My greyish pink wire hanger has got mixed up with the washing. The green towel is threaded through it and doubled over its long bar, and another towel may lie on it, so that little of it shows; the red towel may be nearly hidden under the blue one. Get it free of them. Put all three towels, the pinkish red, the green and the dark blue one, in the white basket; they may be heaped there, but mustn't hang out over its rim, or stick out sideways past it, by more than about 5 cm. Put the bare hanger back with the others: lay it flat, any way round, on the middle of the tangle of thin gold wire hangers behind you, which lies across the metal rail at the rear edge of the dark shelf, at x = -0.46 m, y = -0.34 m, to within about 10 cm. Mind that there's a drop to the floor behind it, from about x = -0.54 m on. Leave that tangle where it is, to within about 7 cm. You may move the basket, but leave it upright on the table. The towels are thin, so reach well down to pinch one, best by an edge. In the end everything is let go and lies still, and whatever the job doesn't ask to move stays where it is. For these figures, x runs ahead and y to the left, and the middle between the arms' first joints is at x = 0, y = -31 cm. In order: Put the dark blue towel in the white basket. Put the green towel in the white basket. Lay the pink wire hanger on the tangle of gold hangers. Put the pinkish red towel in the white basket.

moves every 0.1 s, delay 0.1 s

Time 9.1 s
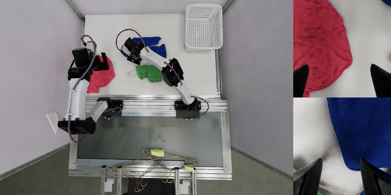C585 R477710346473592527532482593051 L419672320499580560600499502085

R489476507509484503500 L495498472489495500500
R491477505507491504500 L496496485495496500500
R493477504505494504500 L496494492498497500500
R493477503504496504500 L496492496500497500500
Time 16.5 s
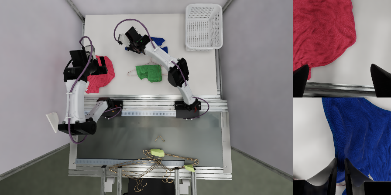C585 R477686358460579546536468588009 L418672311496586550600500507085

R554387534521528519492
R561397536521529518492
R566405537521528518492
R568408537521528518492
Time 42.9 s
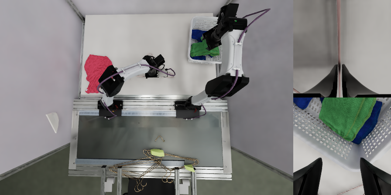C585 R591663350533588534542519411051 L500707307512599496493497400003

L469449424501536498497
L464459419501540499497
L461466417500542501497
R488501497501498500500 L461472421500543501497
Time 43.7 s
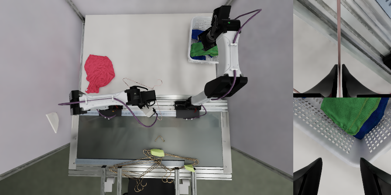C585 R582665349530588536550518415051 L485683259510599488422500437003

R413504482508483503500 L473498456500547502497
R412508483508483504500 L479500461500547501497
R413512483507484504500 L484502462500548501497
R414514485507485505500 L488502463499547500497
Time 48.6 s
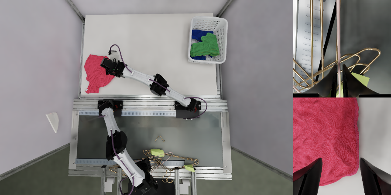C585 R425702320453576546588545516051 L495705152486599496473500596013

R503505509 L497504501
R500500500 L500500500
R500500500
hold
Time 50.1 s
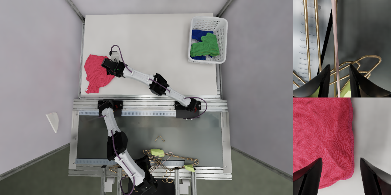C585 R426706321455576546589544515051 L494707152485599497474499597023

R497506502 L494448504494499495500
R497505501 L488435507493499495500
R500509499 L485426508492499495500
R502513498 L480424513494498496500
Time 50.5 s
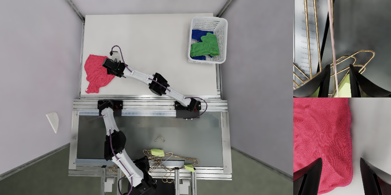C585 R425707322453575547588546516051 L493701153486599495475502597023

R504517498 L476429518496497497500
R505524497498499497478 L477442519499497499500
R506530496498499496478 L479453518500496500500
R507529496497499496460 L486465515500496500500
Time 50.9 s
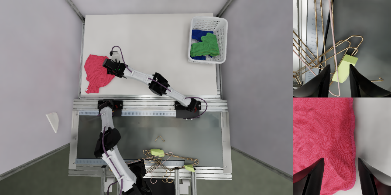C585 R424708323451573548586548516038 L487685155489599491478506597023

R507525496497499496469 L493471510499496499500
R508523495497499495479 L497472507497496498500
R510523494497499494492 L498472505497496497500
R510523494497499494492 L498472504496496497500
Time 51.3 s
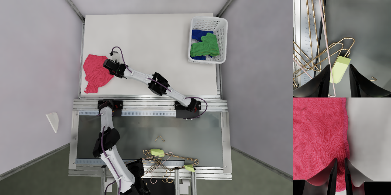C585 R423709323450571548585549516009 L485684157487599494478503597023

R510522494497499494492 L498472504496496497500
R510521494496499494492 L499474504496496497500
R511521494496499493492 L499479502497497497500
R511521494496499493492 L500490501
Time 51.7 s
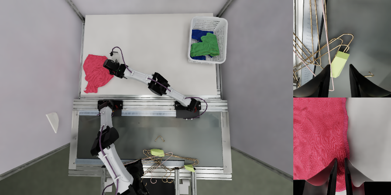C585 R423710323449571549585550517009 L485678157489599491475506597023

R511520494496499493492
R511520494496499493492 L501508500
R510519494497499494492 L502508500
R509518495497499494492 L502508500
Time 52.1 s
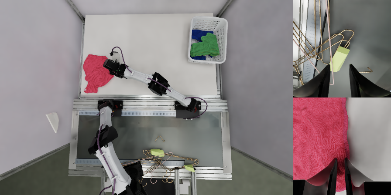C585 R423710323449571548585550517009 L484675157490599489474508596023

R509518495497499494492 L502508500
R509518495497499494492 L502508500
R509518495497499494492 L502508500
R509518495497499494492 L501507500
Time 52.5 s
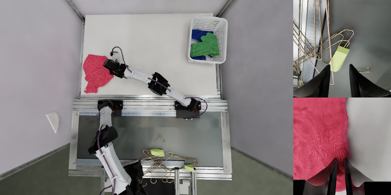C585 R423710323449571548585550517009 L484675158490599489474508596023

R509518495498499494492 L501505500
R509518495498500494492 L501503500
R509518495498500494492
R509518495498500494492
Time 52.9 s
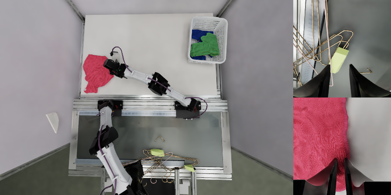C585 R423710323449571548585550517009 L485677158490599490474507596023

R509518495498500494492
R512510496498500494492
R514501496498500494492
R523482498498500493492
R531464500498500493492
R544444504499500492492
R549427510501501495492
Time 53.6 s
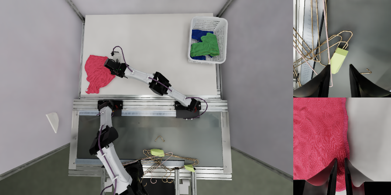C585 R429709322453576545588545516009 L484677158490599491474506596023

R551407517505502499492
R549390522508503504492
R547378524511502506492
R548377524512502506492
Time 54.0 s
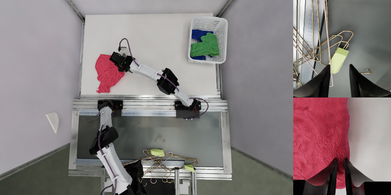C585 R449697324466584542594531513009 L485677158490599491474507596023

R553384523513502505492
R557391523513502503492
R560393524515502502492
R563391526518503502492
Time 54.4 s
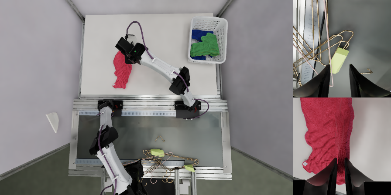C585 R468675329472585545596526512009 L485677158490599490474507596023

R568394527522504502492
R574397527524505502492
R575402528526505501492
R575410528527505500492
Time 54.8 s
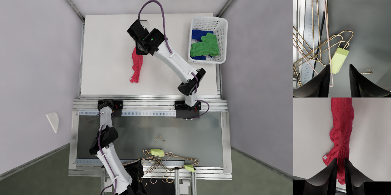C585 R489655336478582552597519511009 L485677158490599490474507596023

R576417528526506497492
R577421528526506495492
R579421528526507494492
R582416528527508494492
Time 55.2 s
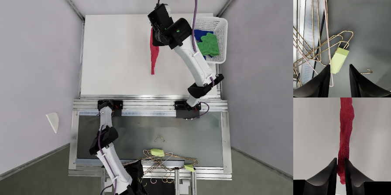C585 R513641343488577563599509509009 L485677158490599490474507596023

R585415525527508496492
R588416522526508497492
R591427517523507499492
R590435514521506500492
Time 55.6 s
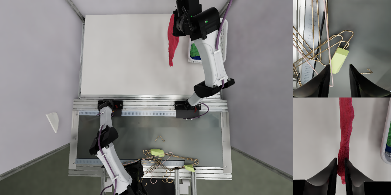C585 R540631350501572570600498500009 L485677158490599490474507596023

R588444512519504502492
R586449511518502502492
R583454512518501502492
R580455514518500501492
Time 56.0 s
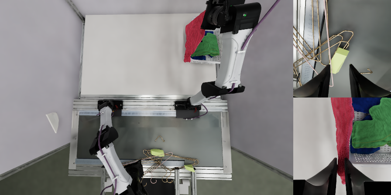C585 R572626353510571570599497489009 L485677158490599490474507596023

R561454514520499500492
R545454516520497499492
R520461516518496498492
R504461517518495497492
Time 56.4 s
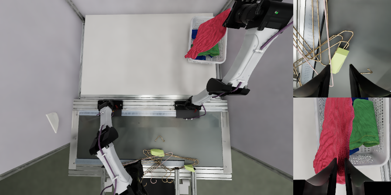C585 R595624354512570571599500483009 L485677158490599490474507596023

R498461514517496497492
R497460512518497497492
R498460512518498497492
R499461512518499497492
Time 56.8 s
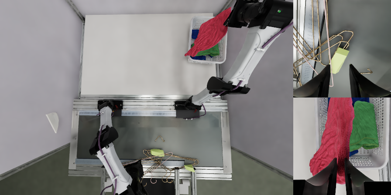C585 R596624354510570571599500486009 L485677158490599490474507596023

R500461512517499497492
R500463510516500497492
R500468508514500497492
R500480506509500498492
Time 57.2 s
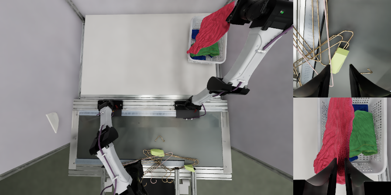C585 R595618356510563577599500487009 L485677158490599490474507596023

R500491505505500499492
R500499505
R500503504
R500505502
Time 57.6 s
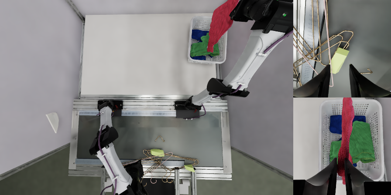C585 R595613357511557582599499487009 L485677158490599490474507596023

R500506501
R500507500
R500506499
R500504499
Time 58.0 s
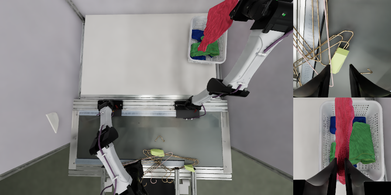C585 R595614358511557582599499488009 L485677158490599490474507596023

R501502499
hold
hold
hold
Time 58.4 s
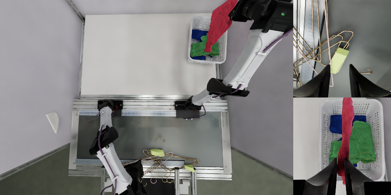C585 R595614358510557581599500488009 L485677158490599490474507596023

hold
hold
hold
hold
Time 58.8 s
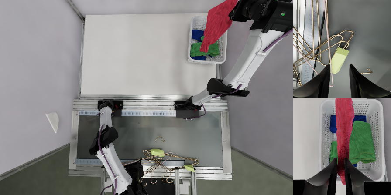C585 R595614358510557581599500488009 L485677158490599490474507596023

hold
hold
hold
hold
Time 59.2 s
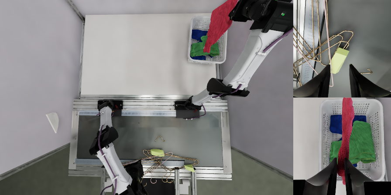C585 R595614358510557581599500488009 L485677158490599490474507596023

hold
hold
hold
hold
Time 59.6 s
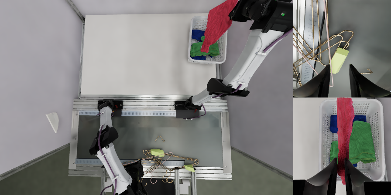C585 R595615358510557581599500488009 L485677158490599490474507596023

hold
hold
hold
hold
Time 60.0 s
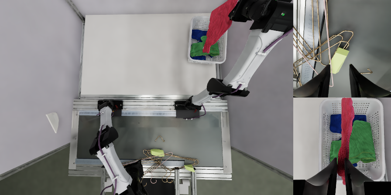C585 R595615357510558581599500488009 L485677158490599490474507596023

hold
hold
hold
hold
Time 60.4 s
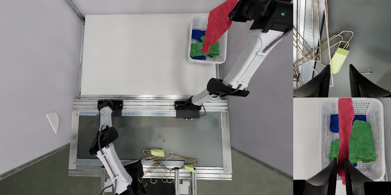C585 R595615357510558581599500488009 L485677158490599490474507596023

hold
hold
hold
hold
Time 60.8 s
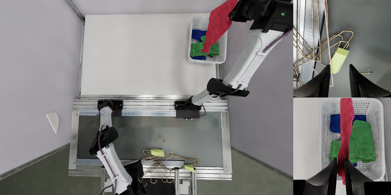C585 R595615357510558581599500488009 L485677158490599490474507596023

hold
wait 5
R499508501498500500492
R499516502497500501492
R500536504493500501492
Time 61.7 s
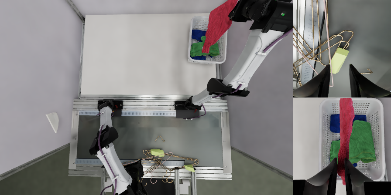C585 R595616357510559580599500488009 L485677158490599490474507596023

R501548506491500501492
R506556509490500501492
R511558512490500501492
R518559512489500500492
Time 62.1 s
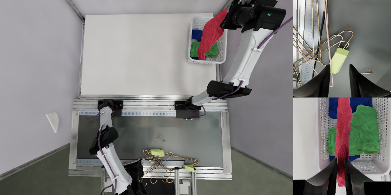C585 R595632357508570571599501488009 L485677158490599490474507596023

R523561511487500500492
R528564513486499500492
R530571513483499501492
R528574511482498502492
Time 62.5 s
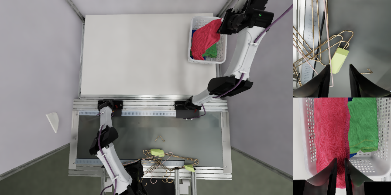C585 R602648359510578562599500485009 L485677158490599490474507596023

R526573508482497502492
R524570506482497503492
R522569504482497503492
R519565502483497503492
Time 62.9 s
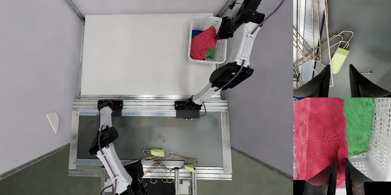C585 R610667362509587548599499485009 L485677158490599490474507596023

R515559500484497503492
R509547498487497502492
R505539496488497502492
R500529494490497502492
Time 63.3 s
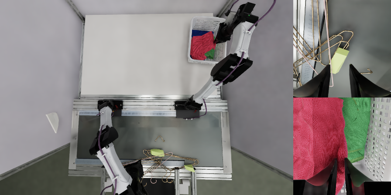C585 R617681364508592539599498484009 L485677158490599490474507596023

R498521493492497502492
R497517492493498502492
R497516492493498502492
R497516492493498502492
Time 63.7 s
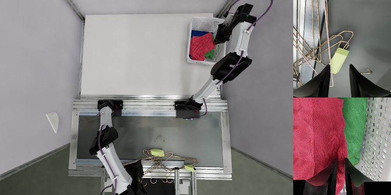C585 R617684365507592537599498486009 L485677158490599490474507596023

R497516492493498502492
R497514492493499502492
R497511492494499502492
R497505494496500501492
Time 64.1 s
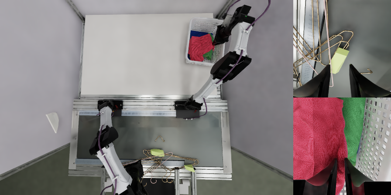C585 R617687364506594534599498487009 L485677158490599490474507596023

R497501496
R498500498
R498500499
hold
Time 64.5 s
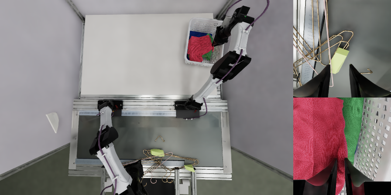C585 R617688363506595532599498487009 L485677158490599490474507596023

hold
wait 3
R499499501501500500514
R499499501501500500514
R499499501500500500513
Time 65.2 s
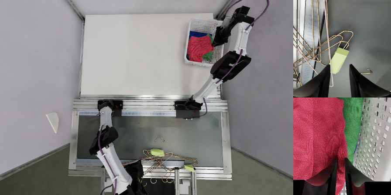C585 R617688363506595531599498487015 L485677158490599490474507596023

hold
hold
hold
R501499502
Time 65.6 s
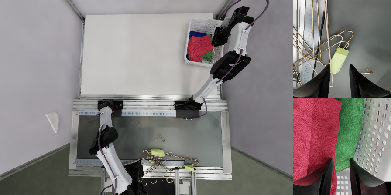C585 R616688362505595531599498487021 L485677158490599490474507596023

R501499502501500500514
R501499502501500500514
R501499501501500500510
hold
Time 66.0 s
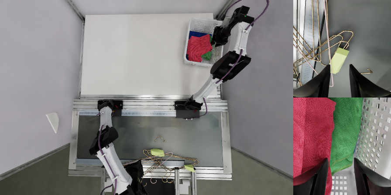C585 R616687362506595531599498487034 L485677158490599490474507596023

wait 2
R500495500502500500500
R499490500
R496473497507500499500
R494455495511501499500
R487436486521501497500
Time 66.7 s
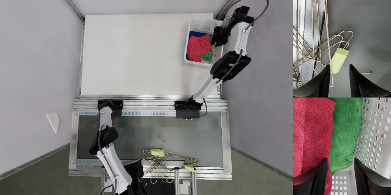C585 R616687362506595531599498487035 L485677158490599490474507596023

R481421479530502496500
R472418468541502494500
R470417470551502492500
R465425468560501491500
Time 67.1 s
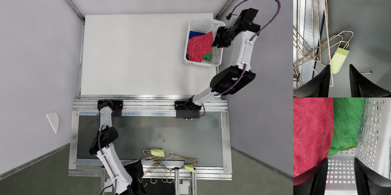C585 R609670350509586551599499485035 L485677158490599490474507596023

R463427469566501490500
R470436479560501491500
R478439489553501492500
R492450506537501494500
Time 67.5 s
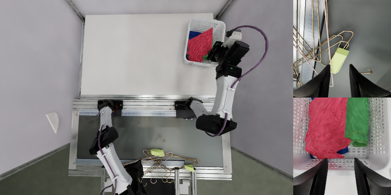C585 R597656334515549586599500483035 L485677158490599490474507596023

R499469510523501496500
R504481511513502498500
R504489508508502498500
R503492505506501499500
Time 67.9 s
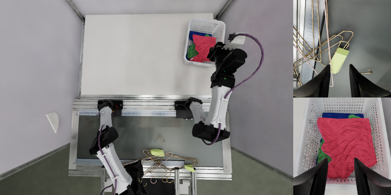C585 R595648335515529594599501484035 L485677158490599490474507596023

R503494504505501499500
R503494503505501499500
R503495502504501499500
R503495501503501499500
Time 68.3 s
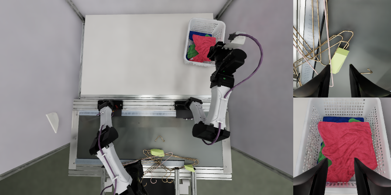C585 R595647336515526595599501484035 L485677158490599490474507596023

R502496500
R502497499
R501499499
R501500498
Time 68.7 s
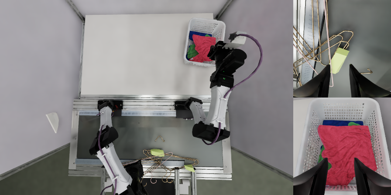C585 R595646336516524596599501484035 L485677158490599490474507596023

hold
hold
hold
R500502499
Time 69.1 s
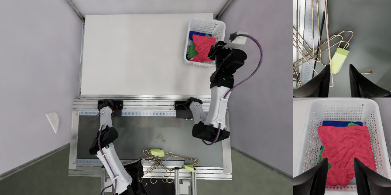C585 R595646336516523596599501483035 L485677158490599490474507596023

R500503500
R500502500
R500502500
R500502500
R500502500
R500502500
R500502500
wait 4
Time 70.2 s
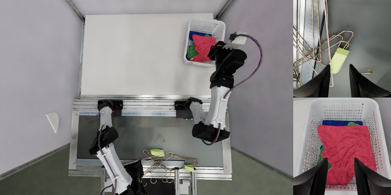C585 R595646336516524596599501483035 L485677158490599490474507596023

hold
hold
hold
hold
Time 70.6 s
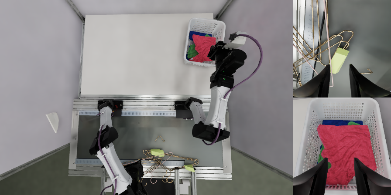C585 R595646336516524596599501483035 L485677158490599490474507596023

hold
hold
hold
hold
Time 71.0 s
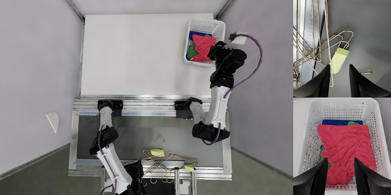C585 R595646336516524596599501483035 L485677158490599490474507596023

done
